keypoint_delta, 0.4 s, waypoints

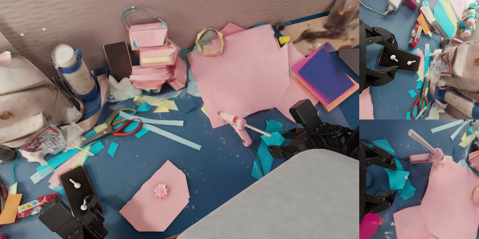R 302 847 255, -26 90 34, 78 0 62, 57. L -272 802 59, -43 76 48, 75 0 66, 49. Camera 873, 0 93 36, 100 0 0

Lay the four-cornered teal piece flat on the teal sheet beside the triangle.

R500511499504502501496502495 L501500500502501502496501496
